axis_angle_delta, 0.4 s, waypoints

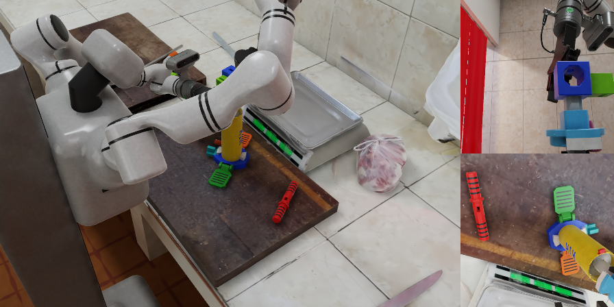R 382 -109 342, 17 31 -93, -45 87 21, 37. L 367 -2 246, 15 -95 27, -99 -16 -1, 16. Camera -221 -833 1010, 42 60 -68, 82 -58 0

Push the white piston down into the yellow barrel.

right position: 0.0 0.0 0.0; rotation: -0.13 -0.79 0.60 0.1
left position: 0.0 -0.1 -0.7; rotation: 0.92 0.38 -0.08 1.1; gripper: 0.0
